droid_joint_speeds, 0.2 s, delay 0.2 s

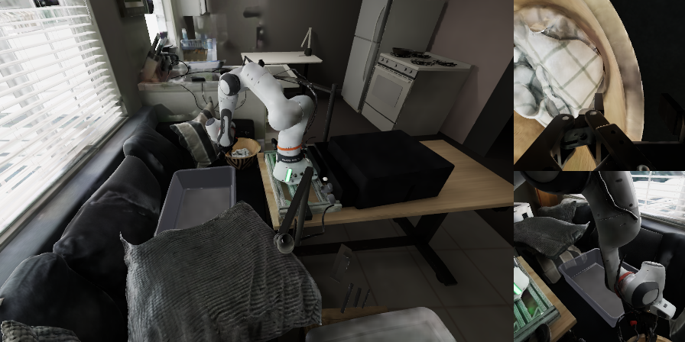R joints -46 61 -8 -102 -41 160 33, 312 -492 134, -25 -23 -94, 66 67 -34, 57. Camera 253 974 1078, -8 -80 -59, -99 10 0

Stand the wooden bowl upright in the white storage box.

[0.00, 0.00, 0.00, 0.00, 0.00, -0.01, 0.00, 0.35]
